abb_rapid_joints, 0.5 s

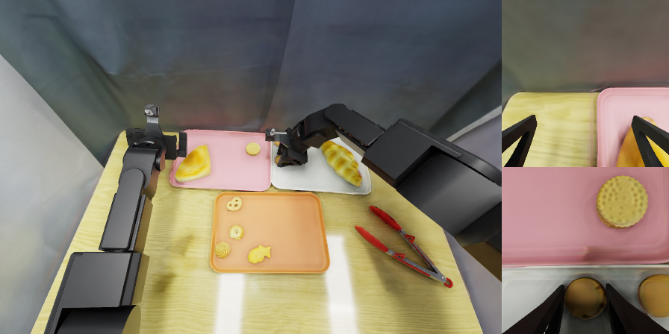R joints -44 15 55 -44 -12 58 27, 593 -82 17, 3 42 -91, 100 -6 0, 42. L joints 7 -8 0 86 0 0 -35, 614 262 109, 85 8 -52, 1 -99 -14, 99. Torso joints 34. Base. Camera 215 25 615, 50 -2 -86, 0 -100 2
T_ROB_R: MoveAbsJ [-44.5,14.9,54.9,-44.1,-12.3,58.2,27.5], vmax, fine, tool0;
T_ROB_R: g_MoveTo 42.1;
T_ROB_L: MoveAbsJ [6.5,-7.7,-0.5,86.3,-0.3,0.1,-34.7], vmax, fine, tool0;
T_ROB_L: g_MoveTo 99.0;
Set_torso [33.6];
Set_base [0.0,0.0,0.0];

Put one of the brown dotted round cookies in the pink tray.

T_ROB_R: MoveAbsJ [-44.3,16.9,51.3,-50.7,-21.4,59.5,40.7], vmax, fine, tool0;
T_ROB_R: g_MoveTo 36.9;
Set_base [-0.1,0.0,0.0];
